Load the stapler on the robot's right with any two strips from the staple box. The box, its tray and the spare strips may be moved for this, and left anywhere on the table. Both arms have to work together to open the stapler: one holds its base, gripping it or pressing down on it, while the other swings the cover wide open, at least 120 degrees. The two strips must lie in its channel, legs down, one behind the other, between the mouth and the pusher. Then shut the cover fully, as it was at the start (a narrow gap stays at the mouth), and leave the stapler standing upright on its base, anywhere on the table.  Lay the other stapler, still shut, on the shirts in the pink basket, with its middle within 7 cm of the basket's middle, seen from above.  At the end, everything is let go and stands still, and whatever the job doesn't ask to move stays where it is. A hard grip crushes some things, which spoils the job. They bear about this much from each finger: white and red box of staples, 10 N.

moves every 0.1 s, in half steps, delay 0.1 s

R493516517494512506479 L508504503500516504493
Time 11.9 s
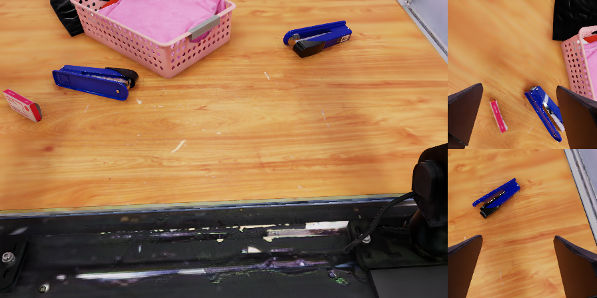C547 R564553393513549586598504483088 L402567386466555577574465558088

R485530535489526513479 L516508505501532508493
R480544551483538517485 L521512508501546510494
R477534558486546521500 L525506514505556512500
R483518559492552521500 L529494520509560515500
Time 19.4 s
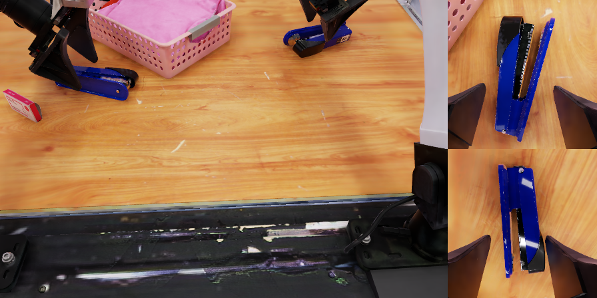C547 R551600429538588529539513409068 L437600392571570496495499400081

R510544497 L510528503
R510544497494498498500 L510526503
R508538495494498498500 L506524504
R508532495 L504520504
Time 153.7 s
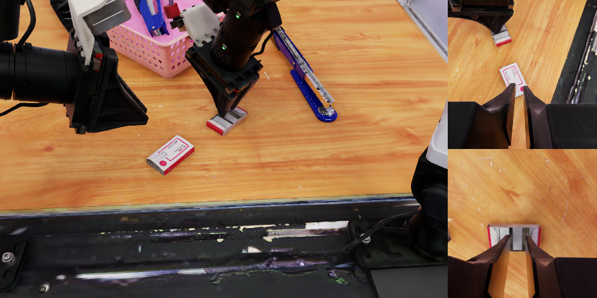C547 R499606371468591526564500577019 L474579341580544540545499411008

R509520493
R509518493
R509518491
R511518491
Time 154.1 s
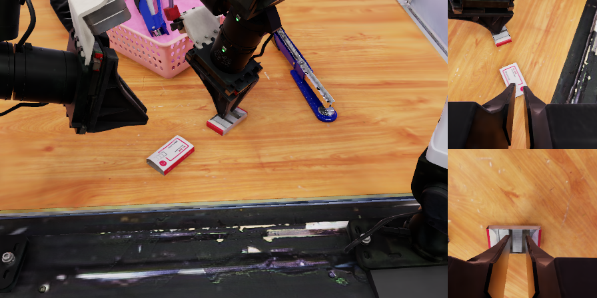C547 R499606372468591527564500577019 L474579341580544540545499411008

R509516491
R508512495
R507512492
R506512494
R507510492
R506512494
R506510494
R506510494
R506510494
R507510492
R506510494
R506500494
R506488494
R506476494
R507466492
R506466494
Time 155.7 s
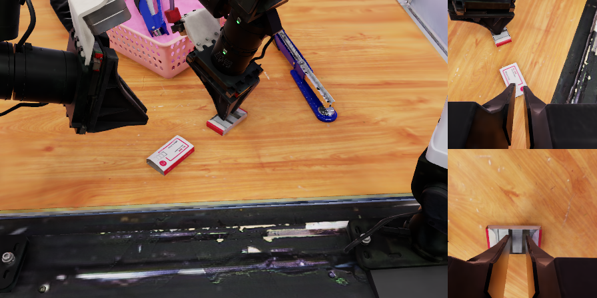C547 R499606371468591526564500577019 L474579341580544540545499411008

R506468494
R504468498
R500468500
R500466502
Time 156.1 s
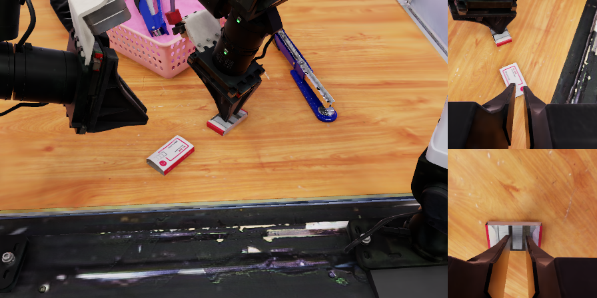C547 R500607370470592525564501577019 L474579341580544540545499411008

R498466502
R498468504
R491472507506500504500
R491482509506500504500
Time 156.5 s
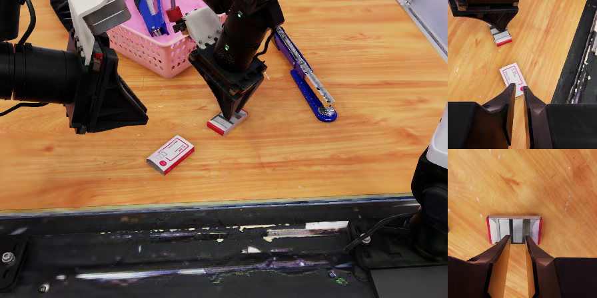C547 R501604370471593524564501577019 L474579341580544540545499411008

R496494506
R498502504
R498502502
R498502502
R498502502
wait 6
R498512502
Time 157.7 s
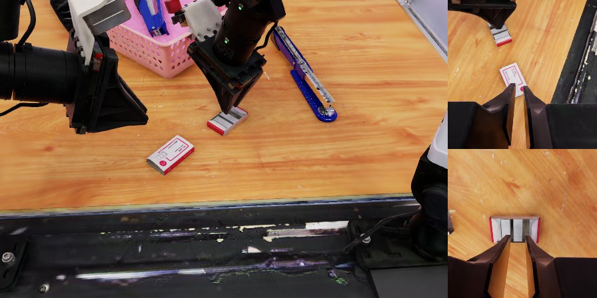C547 R500602370469592525564501577019 L474579341580544540545499411008

R500520500
R500524498
R504532496
R509540491496500496500
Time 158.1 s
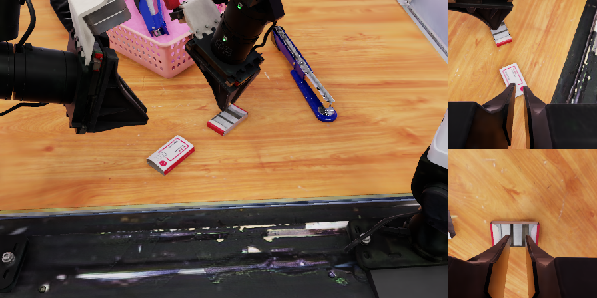C547 R499601372467590528564500577019 L474579341580544540545499411008

R513542487494500494500
R513544487492500493500
R511542489494500494500
R511538489494500494500
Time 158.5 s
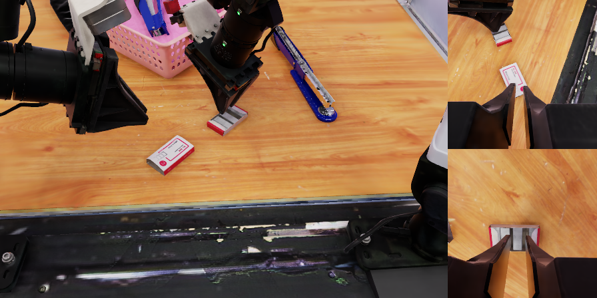C547 R499604372466590528564500577019 L474579341580544540545499411008

R513534487494500494500
R513528487494500494500
R513526487494500494500
R515528485494500494500
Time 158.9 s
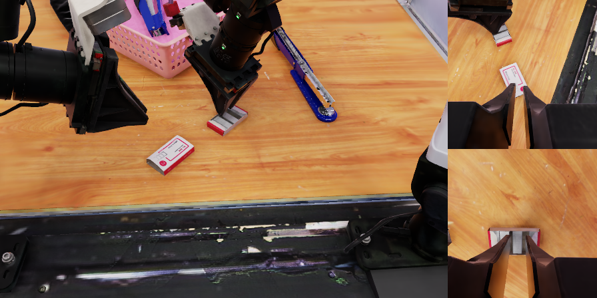C547 R498605372466590528564500577019 L474579341580544540545499411008

R515528485494500494500
R513524487494500494500
R509516493496500496500
R507512492
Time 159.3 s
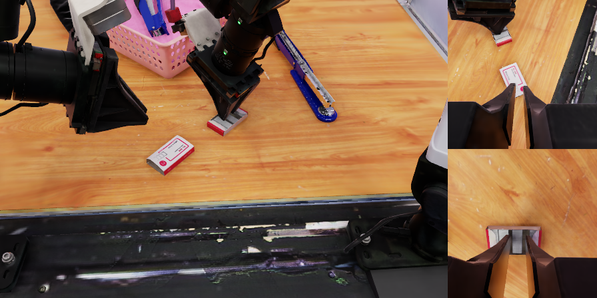C547 R499606371467591527564500577019 L474579341580544540545499411008

R506512494
R506512494
R506512494
R506510494
R506510494
R506510494
R506510494
R506510494
R506510494
R506500494
R506488494
R506476494
R506466494
R506466494
R504468494
R500468500
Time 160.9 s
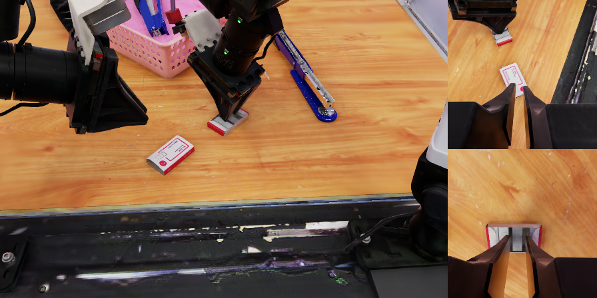C547 R500606370469592525564501577019 L474579341580544540545499411008

R498466502
R496466504
R496466504
R494468506
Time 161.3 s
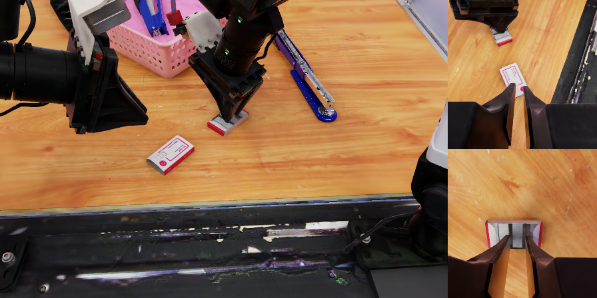C547 R501606369471593524564501577019 L474579341580544540545499411008

R491470509506500506500
R489476509506500506500
R491484507504500504500
R496496504
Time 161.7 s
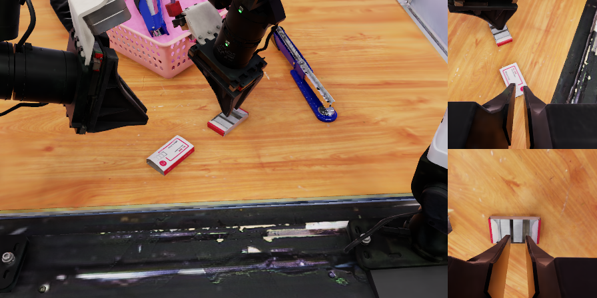C547 R500602370469592525564501577019 L474579341580544540545499411008

hold
R500504500
R500504500
R500504500
R500504500
R500504500
R500504500
R500504500
R500504500
R500504500
R504502496
R509502493500502500500
R511502491
R511502491
R511502491
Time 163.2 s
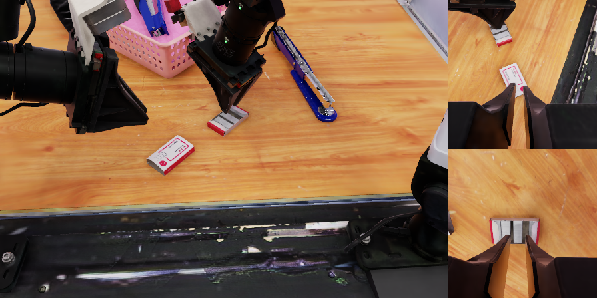C547 R500602370469592526564501577019 L474579341580544540545499411008

R509500493
R508498495
R506498496
R504498498
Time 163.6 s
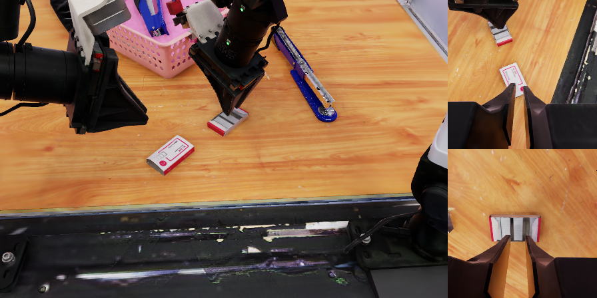C547 R501602369469592525565501576019 L474579341580544540545499411008

hold
hold
hold
hold
